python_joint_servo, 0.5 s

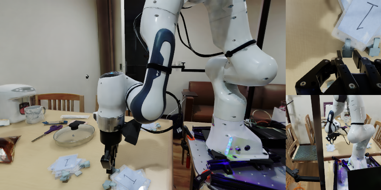R joints 28 22 -6 -142 -7 168 27, 443 175 35, 7 -4 -100, -7 100 -5, 30. Camera 257 609 417, 16 -96 -23, -99 -16 1
arm.servo_j([0.490, 0.391, -0.101, -2.486, -0.130, 2.932, 0.470])
arm.gripper.move(0.030)

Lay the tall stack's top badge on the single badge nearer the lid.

arm.servo_j([0.477, 0.303, -0.112, -2.516, -0.111, 2.875, 0.469])
arm.gripper.move(0.000)
